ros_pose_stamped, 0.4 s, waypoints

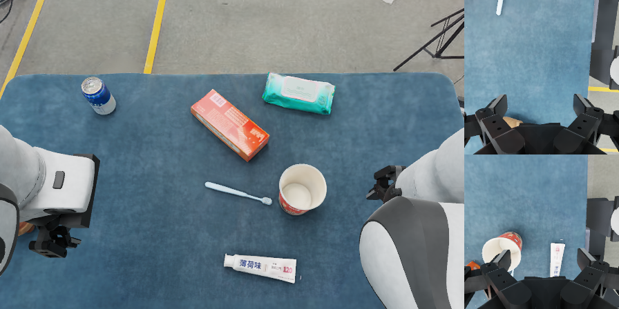R 331 -254 299, -2 2 -100, -100 2 2, 85. L 333 247 314, 1 -1 -100, -100 -1 -1, 85. Camera 216 -6 859, 39 0 -92, 2 -100 1
right_pose: {position: {x: 0.3307, y: -0.2544, z: 0.2990}, orientation: {x: 0.700, y: -0.714, z: -0.014, w: 0.000}}
right_gripper: {position: 0.0849}
left_pose: {position: {x: 0.3327, y: 0.2471, z: 0.3138}, orientation: {x: -0.712, y: 0.702, z: -0.008, w: 0.003}}
left_gripper: {position: 0.0849}

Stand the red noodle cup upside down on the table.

right_pose: {position: {x: 0.3398, y: -0.2571, z: 0.2863}, orientation: {x: 0.623, y: -0.781, z: -0.052, w: -0.008}}
right_gripper: {position: 0.0760}
left_pose: {position: {x: 0.3444, y: 0.2208, z: 0.2962}, orientation: {x: -0.738, y: 0.674, z: -0.029, w: -0.029}}
left_gripper: {position: 0.0400}
